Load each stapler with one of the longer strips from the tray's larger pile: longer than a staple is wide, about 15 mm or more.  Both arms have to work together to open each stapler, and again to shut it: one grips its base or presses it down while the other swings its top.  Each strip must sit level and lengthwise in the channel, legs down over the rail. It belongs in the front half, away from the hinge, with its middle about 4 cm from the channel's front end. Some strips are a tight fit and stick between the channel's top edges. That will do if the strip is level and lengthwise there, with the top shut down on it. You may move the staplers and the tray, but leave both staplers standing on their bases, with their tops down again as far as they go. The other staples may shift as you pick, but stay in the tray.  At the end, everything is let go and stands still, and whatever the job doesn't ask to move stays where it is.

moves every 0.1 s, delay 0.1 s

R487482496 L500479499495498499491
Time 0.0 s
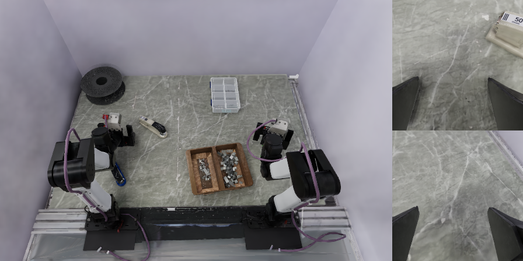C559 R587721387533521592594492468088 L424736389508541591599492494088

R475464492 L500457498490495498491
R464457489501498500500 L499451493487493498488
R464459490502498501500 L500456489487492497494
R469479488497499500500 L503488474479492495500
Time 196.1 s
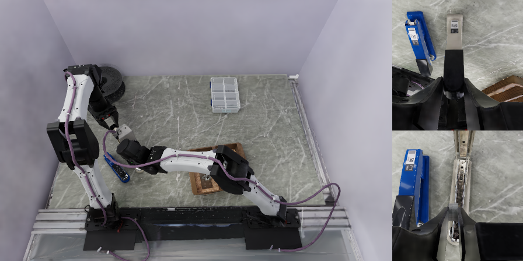C559 R433720355440558555570504572012 L424702376504600491574503568027

R520521512499505490490 L494502509503497504490
R521522513499505490490 L494502509503497504490
R520521512500505490490 L494502509503497504490
R516518509500504492490 L494502509503497504490
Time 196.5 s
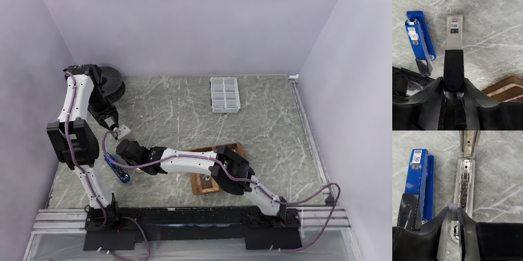C559 R433720356441559555570504571012 L424702376504600491573503568027

R511516504500503494490 L494502509503497504490
R506513500500501495490 L494502509504497504490
R503512499500500497490 L494502509504497504490
R501510498 L494502509503497504490
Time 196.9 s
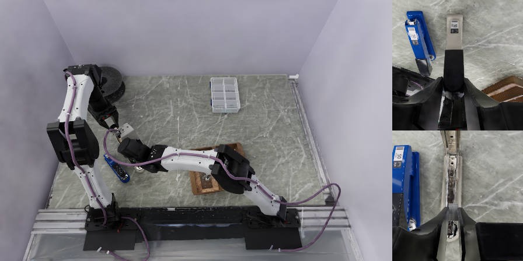C559 R437721358446561557573500569012 L424702376504600491573503568027

R500509498 L494502509503497504490
R500509498 L494502509504497504490
R499508498 L494502509504498504490
R499505498 L494502509503498504490
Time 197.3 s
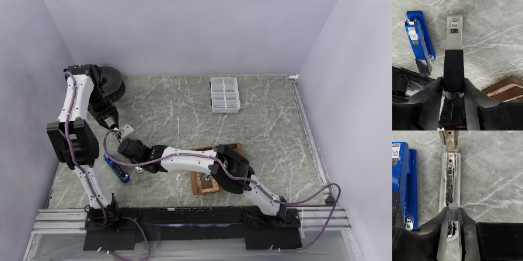C559 R437723358447562557573499569012 L424702376504600491573504568027

R498501499 L494502509503498504490
R498498499 L494502509504497504490
R497497499 L494502509504497504490
R497497499 L494502509503498504490
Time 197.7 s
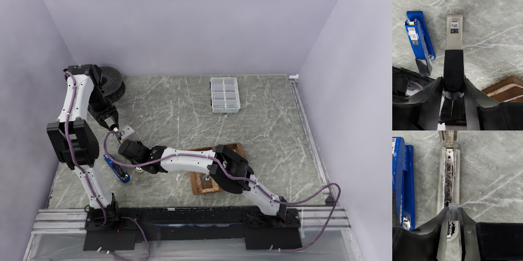C559 R437725358448563557573498569012 L424702376504600491573504568027

R498497499 L494502509503498504490
R499498499 L494502509504498504490
R499498499 L494502509504497504490
L494502509503498504490
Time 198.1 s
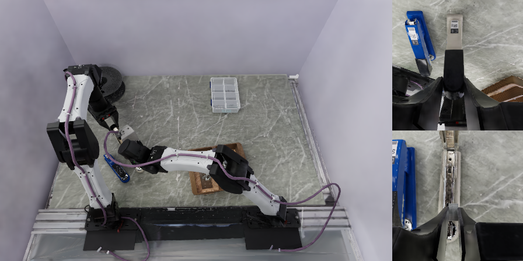C559 R437724358447562557573499569012 L424702376504600491573504568027

R498499498 L494502509503498504490
R497499497500501500490 L494502509503498504490
R495500497500502500490 L494502509504498504490
R494500497500503500490 L494502509504498504490
R494500498500503500490 L494502509503498504490
R495497499 L494502509503498504490
R497494500 L494502509504498504490
R498493502 L494502509504497504490
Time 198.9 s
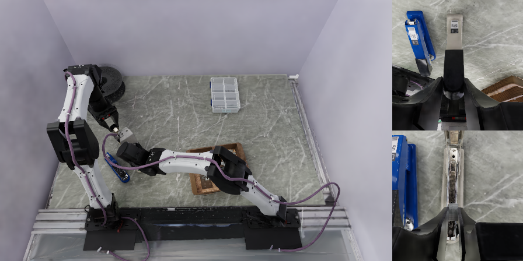C559 R436726357448563558573498568012 L424702376504600491573504568027

R498493502 L494502509504498504490
R498494501 L494502509503498504490
R499497500 L494502509503498504490
L494502509504498504490
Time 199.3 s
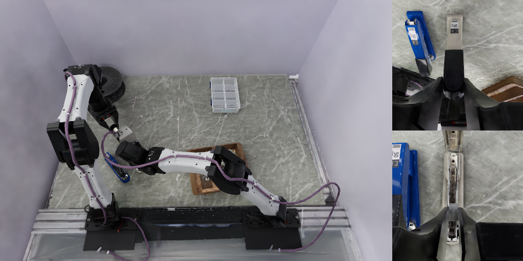C559 R435724357448562559574499567012 L424702376504600491573504568027

R501502499 L494502509504498504490
R500502499 L494502509504498504490
L494502509504498504490
L494502509503498504490
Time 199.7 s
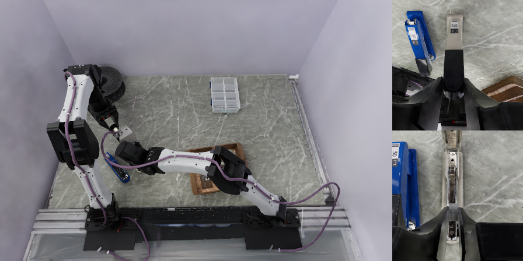C559 R436725357449562559575499566012 L424702376504600491573504568027

L494502509503498504490
L494502509504498504490
L494502509504498504490
R499500499 L494502509503498504490
R498501498 L494502509503498504490
R498503498 L494502509504498504490
R498504499500499500490 L494502509504498504490
R499504500 L494502509503498504490
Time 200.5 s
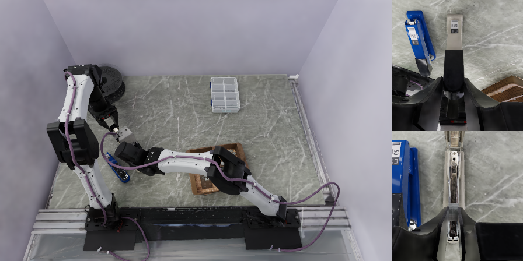C559 R435725356449563559574499567012 L424702376504600491573504568027

R499502501 L494502509503498504490
L494502509504498504490
L494502509504498504490
L494502509504498504490
L494502509503498504490
L494502509503498504490
L494502509504498504490
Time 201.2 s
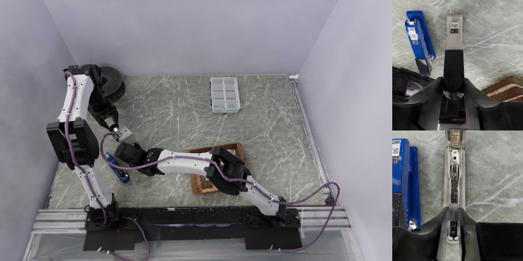C559 R435726356449563559574499567012 L424702376504600491573504568027

L494502509504498504490
R500502499 L494502509504498504490
R501502499 L494502509504498504490
R501503499 L494502509503498504490
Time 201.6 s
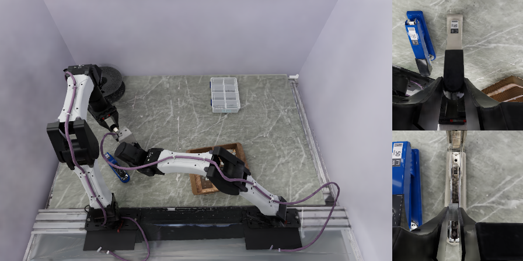C559 R435725357448562559574499567012 L424702376504600491573504568027

R502503499 L494502509503498504490
R502503499 L494502509504498504490
R503504498499500498490 L494502509504498504490
R503505498 L494502509504498504490
R504506498 L494502509504498504490
R504505499 L494502509504498504490
R504505499 L494502509504498504490
R504505499 L494502509504498504490
R504505499 L494502509503498504490
R504505498 L494502509503498504490
R504505498 L494502509504498504490
R503503499 L494502509504498504490
R502502500 L494502509504498504490
L494502509504498504490
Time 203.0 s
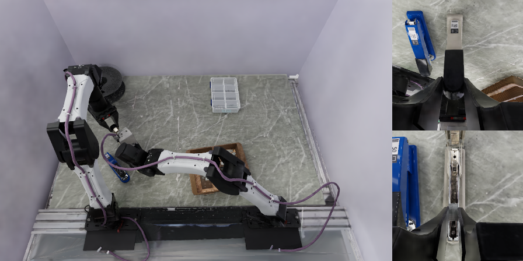C559 R435727356449563558574498567012 L424702376504600491573504568027

L494502509504498504490
L494502509503498504490
L494502509504498504490
L494502509504498504490
R499500500 L494502509504498504490
R500501500 L494502509503498504490
R500503500500500499490 L494502509504498504490
R500504500 L494502509504498504490
R500505500 L494502509504498504490
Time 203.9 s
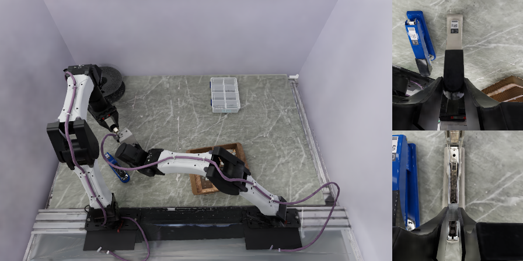C559 R436727356449563558574498567012 L424702376504600491573504568027

R500504500 L494502509503498504490
R500504500 L494502509503498504490
R500504500 L494502509504498504490
R500504501 L494502509504498504490
R500504501 L494502509504498504490
R500504501 L494502509503498504490
R500504500 L494502509504498504490
R500504500 L494502509504498504490
R500504500 L494502509504498504490
R500504500 L494502509504498504490
R500504500 L494502509504498504490
R500504500 L494502509503498504490
R501504500 L494502509504498504490
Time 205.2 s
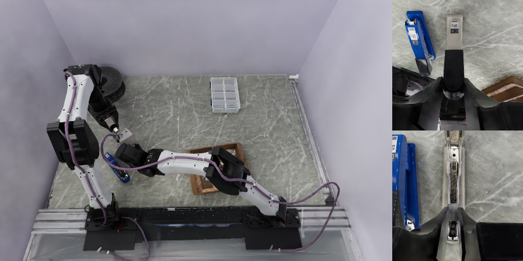C559 R436727356449563558574498567012 L424702376504600491573504568027

R501504500 L494502509504498504490
R501502499 L494502509504498504490
R501502498 L494502509504498504490
R501502498 L494502509504498504490
R501502499 L494502509504498504490
R501502499 L494502509504498504490
R501502499 L494502509504498504490
R501502499 L494502509504498504490
R501502499 L494502509504498504490
R501502499 L494502509504498504490
R501502499 L494502509504498504490
R502504499 L494502509504498504490
R502506499499500498490 L494502509504498504490
R503508499 L494502509504498504490
R503509499 L494502509504498504490
R503509499 L494502509504498504490
R503509499499500497490 L494502509504498504490
R503509499 L494502509504498504490
R503509499 L494502509504498504490
R503509499 L494502509504498504490
R503509499 L494502509504498504490
R503509499 L494502509504498504490
R503509499 L494502509504498504490
R503509499 L494502509504498504490
R503509499 L494502509504498504490
R503509499 L494502509504498504490
R503509499 L494502509504498504490
R503509499 L494502509504498504490
R503510498499500497490 L494502509504498504490
R504510498499500497490 L494502509504498504490
R504510498499500497490 L494502509504498504490
R505510499499500497490 L494502509504498504490
R505510499499500497490 L494502509504498504490
R505510499499500497490 L494502509504498504490
R504511498499500497490 L494502509504498504490
R504510499499500497490 L494502509504498504490
R505510499499500497490 L494502509504498504490
R505510499499500497490 L494502509504498504490
R504510498499500497490 L494502509504498504490
R504510498499500497490 L494502509504498504490
R504510498499500497490 L494502509504498504490
R505510499499500497490 L494502509504498504490
R505510499499500497490 L494502509504498504490
R502504500499500498540 L494502509504498504490
R500498500500500500540 L494502509504498504490
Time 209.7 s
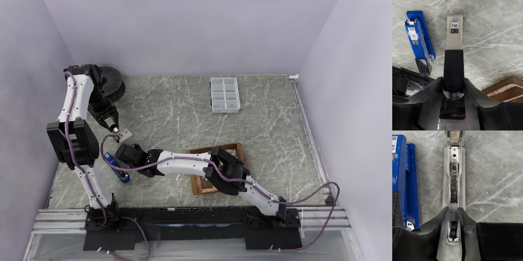C559 R435728356449563559575498567012 L424702376504600491573504568027

R501494499500500500540 L494502509504498504490
R498475501502501504516 L494502509504498504490
R498460498509501513511 L494502509504498504490
R501457493514501518506 L494502509504498504490
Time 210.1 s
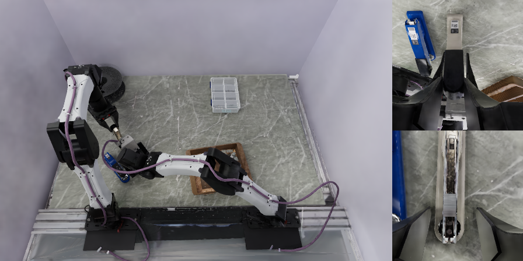C559 R438737354454569555573494568060 L424702376504600491573504568027

R503461492518502522500 L494502509504498504490
R501465492521502523500 L494502509504498504490
R495471498521502523500 L494502509504498504490
R494476501520501521500 L494502509504498504490
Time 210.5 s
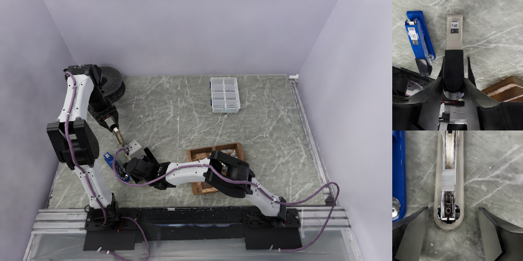C559 R442737350446556563574497567063 L424702376504600491573504568027

R494480501517500517500 L494502509504498504490
R495481502513500512500 L494502509504498504490
R495484501511501510500 L494502509504498504490
R496487501510501509500 L494502509504498504490
